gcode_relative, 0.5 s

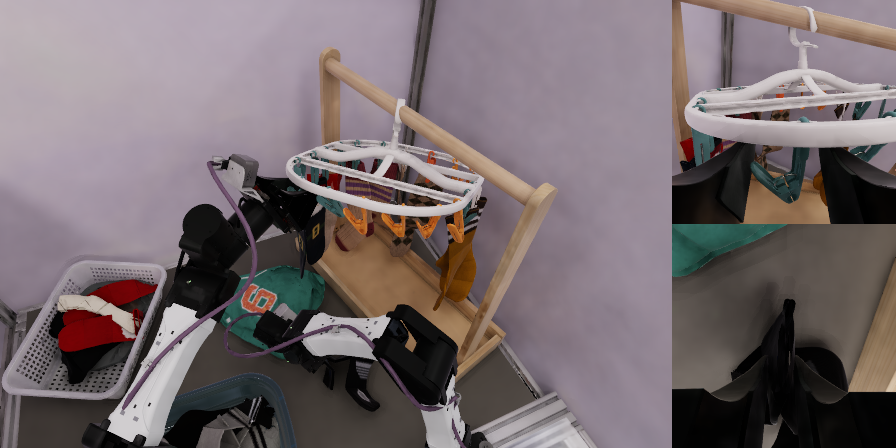R 312 -148 47, 41 -27 -87, 32 -85 41, 17. L 409 -171 499, 40 -87 29, -91 -35 21, 50. Camera -121 -16 1013, 62 -24 -74, -38 -93 -1

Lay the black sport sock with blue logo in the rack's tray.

T1 G91 G1 X-4.7 Y-4.4 Z51.0 A-0.3 B0.4 C-0.1 S0.0
